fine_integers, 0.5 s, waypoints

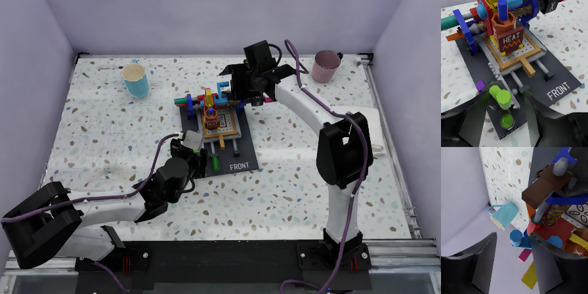R 481 -9 169, 58 37 -73, -75 -11 -65, 49. L 276 72 114, 90 -34 -26, -35 -94 0, 50. Camera -168 10 949, 48 0 -88, -1 -100 0
48085,-901,16918,-19076,14673,-3205,4930,27636,7187,11385,22899,-4165,17622,5001

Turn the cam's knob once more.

46283,-2700,18039,-19469,14705,-3057,4984,25745,9024,10750,23770,-4348,17358,4952
